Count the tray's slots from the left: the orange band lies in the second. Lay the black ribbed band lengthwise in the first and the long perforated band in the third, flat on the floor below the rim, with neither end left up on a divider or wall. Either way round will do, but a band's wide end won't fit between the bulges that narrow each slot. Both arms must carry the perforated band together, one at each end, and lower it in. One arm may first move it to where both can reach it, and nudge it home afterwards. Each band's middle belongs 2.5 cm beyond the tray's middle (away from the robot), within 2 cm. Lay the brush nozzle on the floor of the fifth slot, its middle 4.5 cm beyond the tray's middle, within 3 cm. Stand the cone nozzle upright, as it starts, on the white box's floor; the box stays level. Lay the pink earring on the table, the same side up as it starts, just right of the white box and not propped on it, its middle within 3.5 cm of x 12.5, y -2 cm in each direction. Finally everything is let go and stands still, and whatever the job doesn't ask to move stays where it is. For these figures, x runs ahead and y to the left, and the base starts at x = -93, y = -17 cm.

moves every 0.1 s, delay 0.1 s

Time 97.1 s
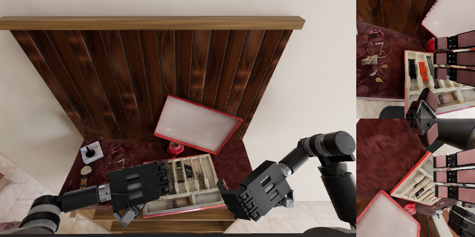C547 R558663304483582446402493519044e641645268 L478657310554580472452501412044e368653241 E500547

hold
hold
hold
hold
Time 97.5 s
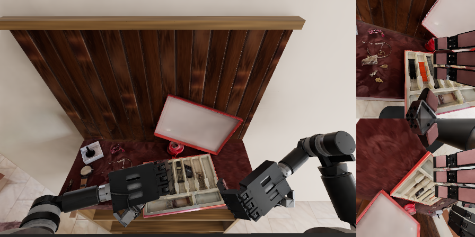C547 R558663304483582446402493519044e641645268 L478657310554580472452501412044e368653241 E500547

hold
hold
hold
hold
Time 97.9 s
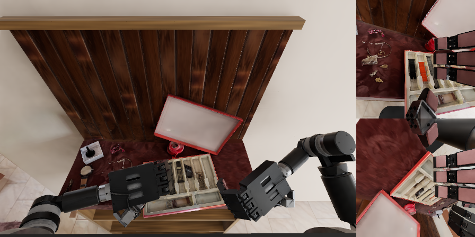C547 R558663304483582446402493519044e641645268 L478657310554580472452501412044e368653241 E500547

done
